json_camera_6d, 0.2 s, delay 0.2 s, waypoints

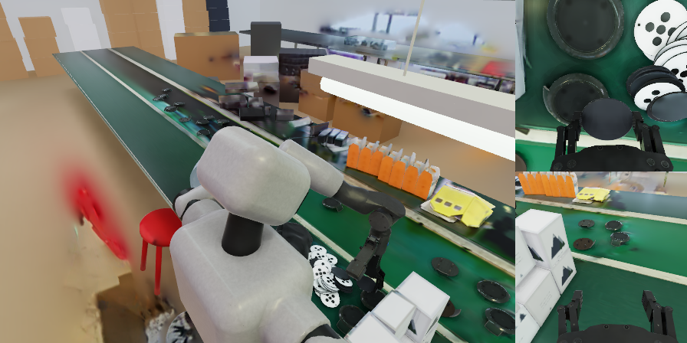R 436 446 502, 54 -17 83, 83 30 -47, 72. L 352 362 966, -4 90 44, -68 -35 64, 61. Camera 868, 0 -85 -52
{"right": {"position": [0.436, 0.446, 0.502], "rotation": [0.166, -0.938, -0.305, 0.828, 0.301, -0.473], "gripper": 0.072}, "left": {"position": [0.352, 0.362, 0.966], "rotation": [-0.729, 0.277, -0.626, -0.684, -0.349, 0.641], "gripper": 0.061}}

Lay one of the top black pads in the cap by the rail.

{"right": {"position": [0.436, 0.446, 0.502], "rotation": [0.166, -0.938, -0.305, 0.828, 0.301, -0.473], "gripper": 0.072}, "left": {"position": [0.367, 0.384, 0.955], "rotation": [-0.750, 0.316, -0.581, -0.662, -0.348, 0.664], "gripper": 0.055}}
